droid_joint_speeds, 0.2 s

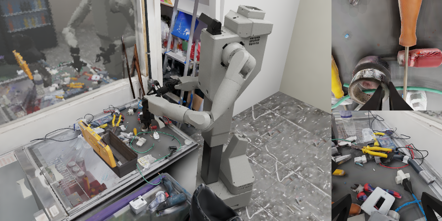R joints 30 -3 -2 126 -3 -26 1, 451 -239 148, 94 1 -34, 1 -100 0, 89. L joints 41 19 -65 -83 -45 44 87, 540 -33 39, 1 1 -100, -98 17 -1, 9. Camera 976 1559 1307, -28 -78 -56, -94 34 0

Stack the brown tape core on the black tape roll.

[0.00, 0.00, 0.00, 0.00, 0.00, 0.00, 0.00, 0.01, -0.03, -0.02, 0.00, 0.04, 0.00, -0.02, -0.05, 0.99]
